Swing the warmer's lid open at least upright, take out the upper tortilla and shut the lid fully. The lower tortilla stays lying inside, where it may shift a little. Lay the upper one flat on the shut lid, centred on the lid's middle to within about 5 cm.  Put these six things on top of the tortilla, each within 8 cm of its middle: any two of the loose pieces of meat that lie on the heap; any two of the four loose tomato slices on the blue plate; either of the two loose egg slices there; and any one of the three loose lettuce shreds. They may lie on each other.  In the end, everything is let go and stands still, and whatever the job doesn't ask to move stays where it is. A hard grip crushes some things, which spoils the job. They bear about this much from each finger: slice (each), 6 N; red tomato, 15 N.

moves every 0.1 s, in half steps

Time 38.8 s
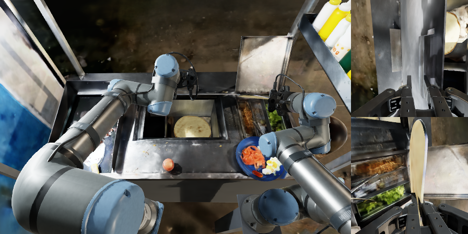C556 R612674390507575566508433574004 L495674407506588547498547412020

L501516476510500501500
L501516476510498501500
L501516476510498501500
L500514480510498503500
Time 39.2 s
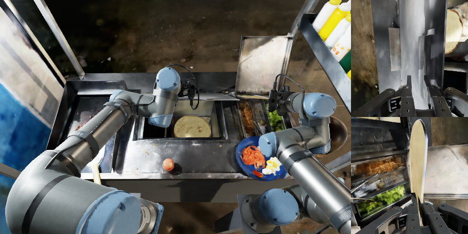C556 R612674390507575566508433574004 L495678402505585552498552415021

L500514480508498503500
L500516480510498501500
L501520478510498501500
L501518478510500501500
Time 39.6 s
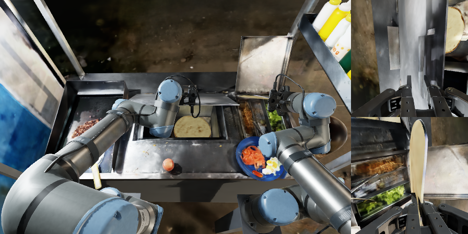C556 R612674390507575566508433574004 L495682398503583556498556417021

L501518478510498503500
L500518480510498501500
L500516482510498501500
L500518482508500501500
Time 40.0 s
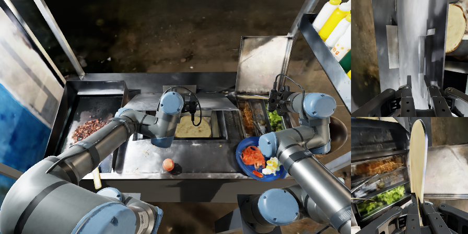C556 R612674390507575566508433574004 L495685395502580560498560420021

L500520482510498503500
L500522482510498503500
L502522482510498501500
L500522482510498501500
